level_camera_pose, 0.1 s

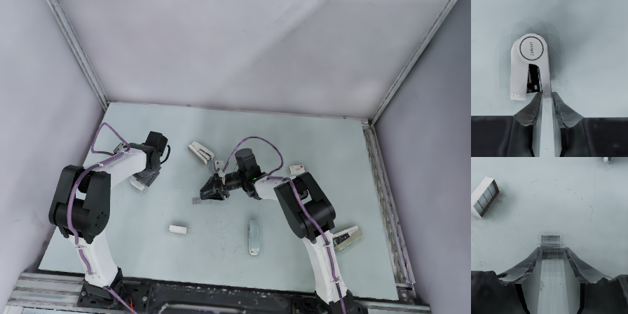R -90 893 426, -96 20 -19, -19 -2 98, 23. L -295 904 481, -46 84 27, 47 -3 88, 9. Camera 938, 2 84 54, 100 -2 0
R478723356404520481481498598023 L426726370454584527547497588009

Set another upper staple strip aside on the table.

R477725356404520481480499598000 L426722372454583530546493588000
